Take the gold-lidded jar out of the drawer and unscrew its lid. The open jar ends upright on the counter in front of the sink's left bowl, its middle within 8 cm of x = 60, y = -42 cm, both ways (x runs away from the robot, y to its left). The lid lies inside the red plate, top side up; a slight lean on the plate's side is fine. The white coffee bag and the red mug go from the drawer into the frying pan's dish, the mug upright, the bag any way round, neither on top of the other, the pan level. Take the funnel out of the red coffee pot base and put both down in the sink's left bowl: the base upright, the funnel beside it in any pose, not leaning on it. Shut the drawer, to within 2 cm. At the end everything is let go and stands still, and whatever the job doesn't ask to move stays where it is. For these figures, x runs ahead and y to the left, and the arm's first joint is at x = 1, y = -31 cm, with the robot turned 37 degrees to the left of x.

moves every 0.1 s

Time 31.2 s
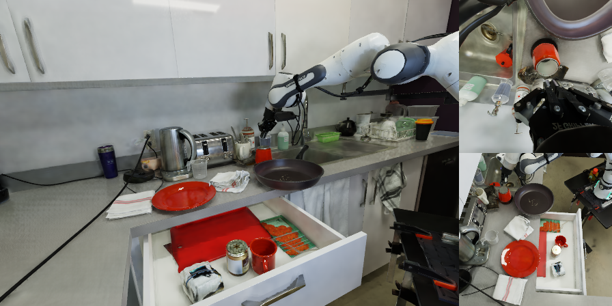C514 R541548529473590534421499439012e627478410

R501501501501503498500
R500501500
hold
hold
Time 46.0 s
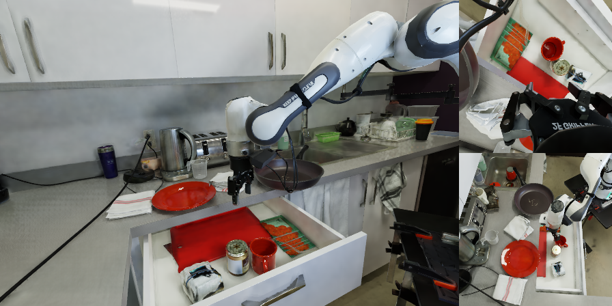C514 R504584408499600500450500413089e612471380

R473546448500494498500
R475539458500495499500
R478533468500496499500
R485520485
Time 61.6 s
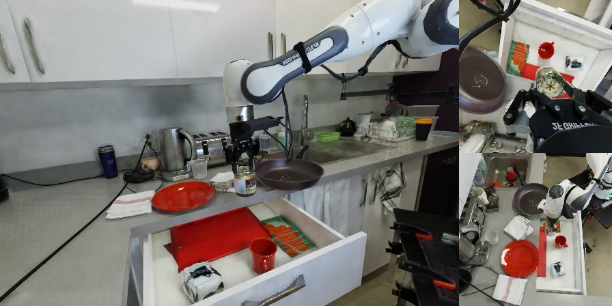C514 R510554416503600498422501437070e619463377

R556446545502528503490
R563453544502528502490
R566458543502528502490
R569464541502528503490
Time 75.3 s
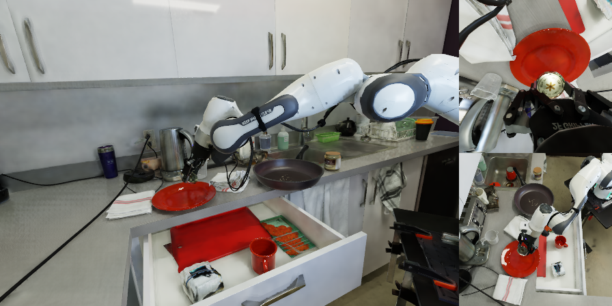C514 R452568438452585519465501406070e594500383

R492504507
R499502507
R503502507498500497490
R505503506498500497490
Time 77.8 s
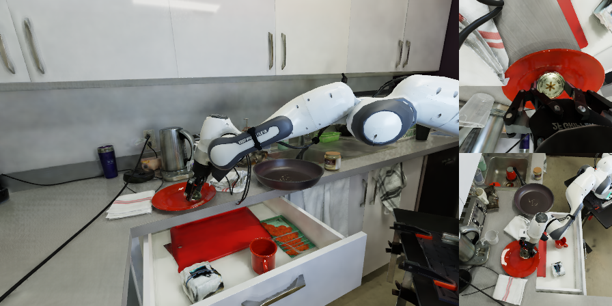C514 R455587436462591515465501406070e591513384

R497501499
R497501499
R498502499
R500501499500500500519
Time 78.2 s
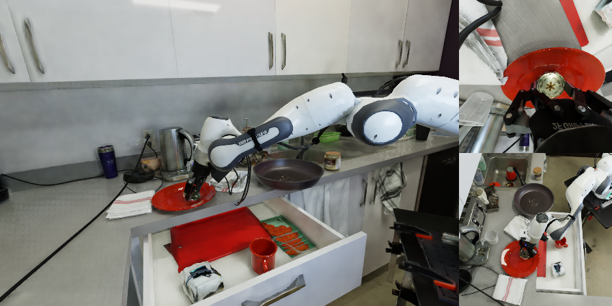C514 R454587436460590515466501406070e591513384

R501501499500500500519
R501501499500500499519
R501500500500500499512
R501498501
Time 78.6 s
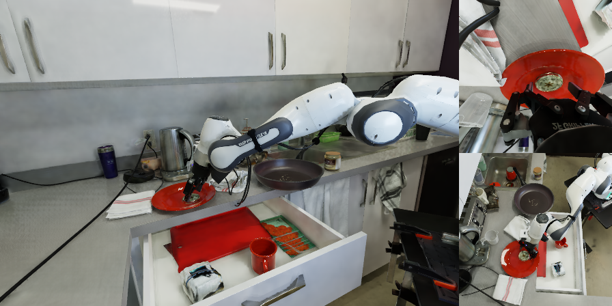C514 R454588436460590515466501406089e591513384

R501498502
R501498501
R500498500
R500498499
R500498499
hold
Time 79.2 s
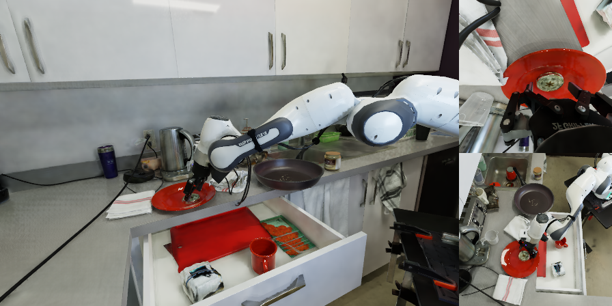C514 R454587436460590516466501406089e591513384

hold
hold
hold
hold
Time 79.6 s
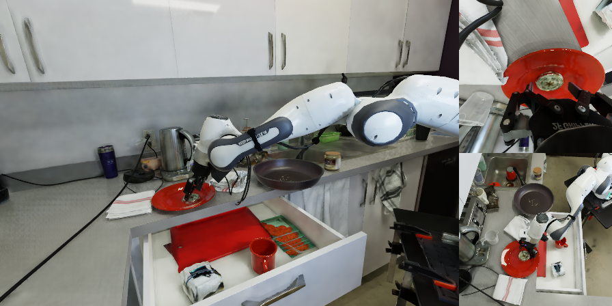C514 R454587436461591516466501406089e591513384

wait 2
R501492496500499500500
R502484492500497500500
R508476474499490497500
R515472456499484494500
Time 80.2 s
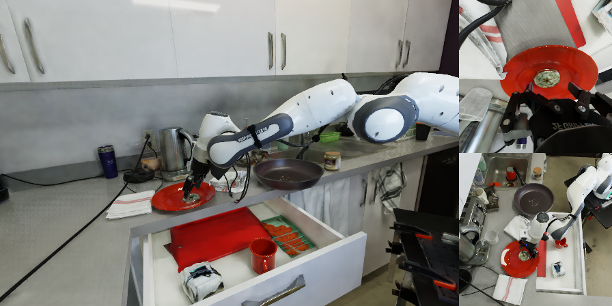C514 R454583433460591514470502405089e591510383

R523473436499477491500
R529476422499473489500
R534490416500469487500
R537503416501466486500
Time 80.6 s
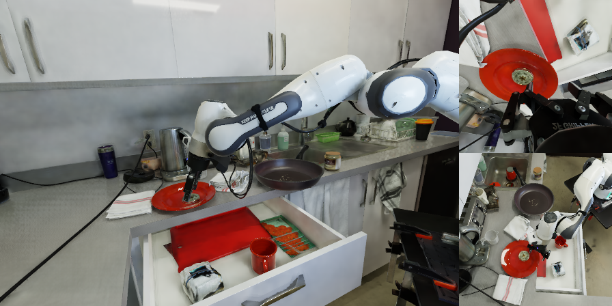C514 R458577412467594503496502400089e593497378

R536523422503465487500
R534538430504464488500
R529553441504464489500
R523561450504465489500
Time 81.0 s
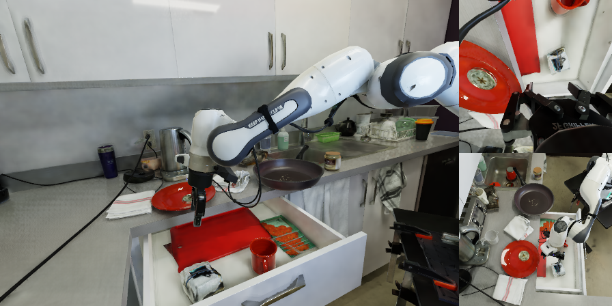C514 R466588389480598494532501405089e594493374

R516566460505466491500
R508571468505467492500
R502562477504473494500
R495552484503478496500
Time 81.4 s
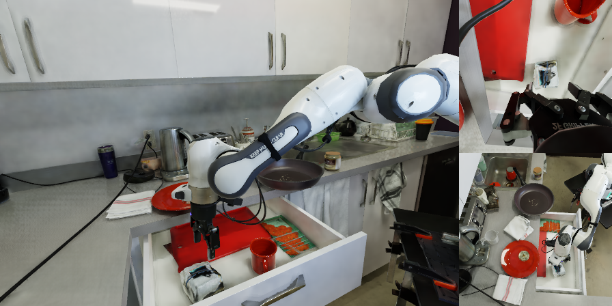C514 R472606378491599493558499418089e591501372

R491531494503486499500
R489514500502492501500
R490503504502496502500
R491498504502498502500
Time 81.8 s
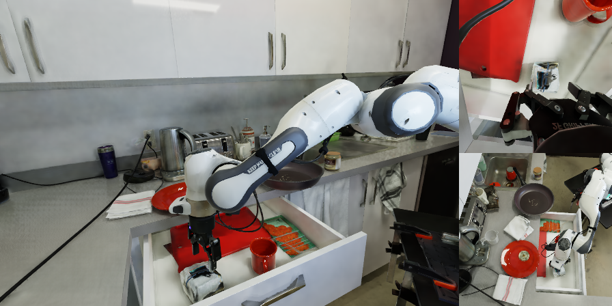C514 R472614376494600493566498425089e588508371

R493498504
R494500503
R496502502
R497503502
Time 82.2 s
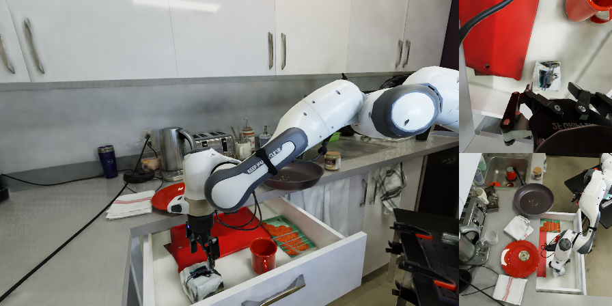C514 R470613376493600494567500426089e588509371

R498502502
hold
hold
hold
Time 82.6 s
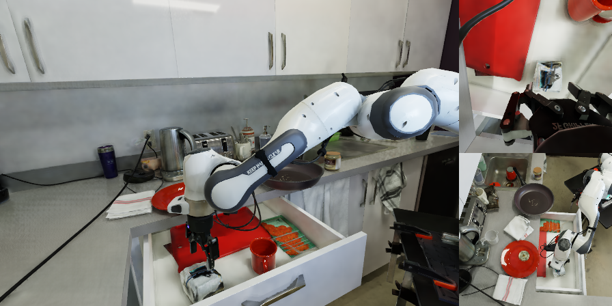C514 R470614377493600494567500426089e588510371

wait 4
R502510499501504498500
R502520499502508497500
R501529499503507497500
R498534500503504498500
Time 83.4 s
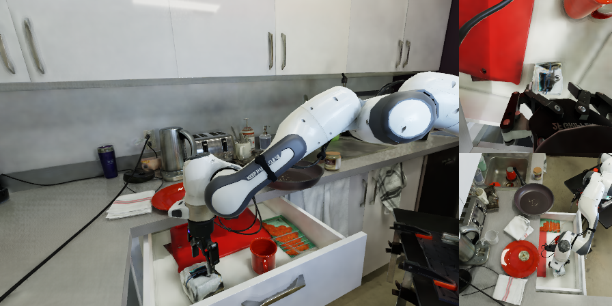C514 R471619376495600494563499422089e587513371

R497536500503502499500
R496535500
R495533501
R495531501
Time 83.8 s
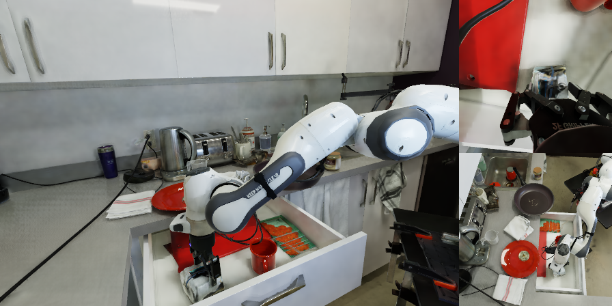C514 R472629376496600495562498422089e586521370

R494522501
R494512501
R494504501
R494500502
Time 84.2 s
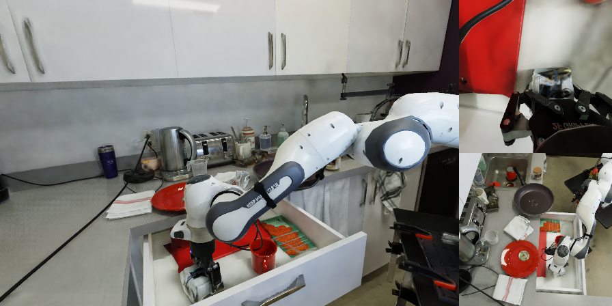C514 R471633376496600495562498422089e586526370

R495499502
R497500502
R498501500
R499502500
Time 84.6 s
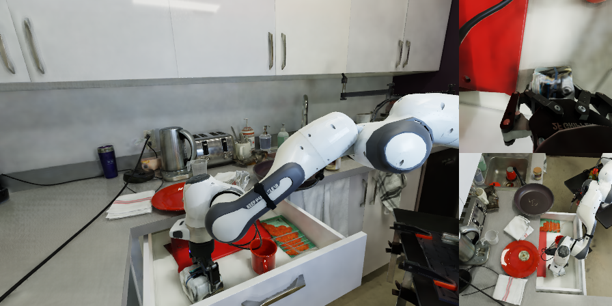C514 R470633376495600497562500422089e586526369

R499502500500500500460
R500501500499500500460
R500501500499501500460
R502503500499500499460
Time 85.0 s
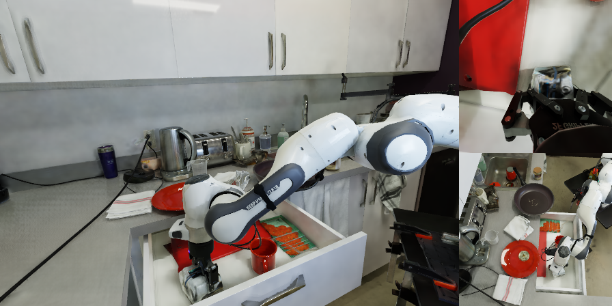C514 R470633376495600498562501422080e586527369

R502503499499500499460
R502503499499500499460
R502503499
R502503499
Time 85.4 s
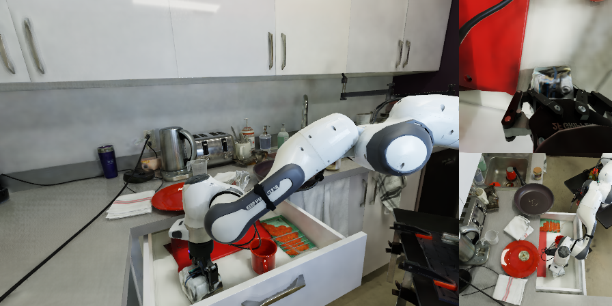C514 R470633376495600497562501422080e586527368

R502503499
R502503499
R502503499
R502503499
R502503499
R502503499
R506489498
R510476498
R519463505499504500490
